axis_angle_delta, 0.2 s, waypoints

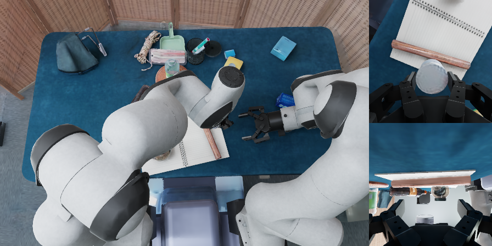R 341 -213 76, -2 93 -36, -100 -3 0, 85. L 353 -98 164, 0 2 -100, 83 56 2, 50. Camera 19 35 1126, 32 -2 -95, -6 -100 0

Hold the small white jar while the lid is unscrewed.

right position: 0.2 -0.4 -1.0; rotation: 0.99 -0.05 -0.13 1.2; gripper: 8.5
left position: -0.2 -3.0 -3.0; rotation: -0.85 0.35 -0.40 1.4; gripper: 1.0
